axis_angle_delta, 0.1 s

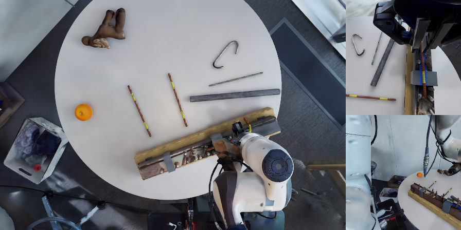R 568 12 226, -3 1 -100, -92 -40 2, 21. Camera 757 231 1100, -13 1 -99, 1 -100 -1

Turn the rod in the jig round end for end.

position: -3.1 2.8 -0.6; rotation: -0.25 -0.94 -0.23 2.1; gripper: 2.1
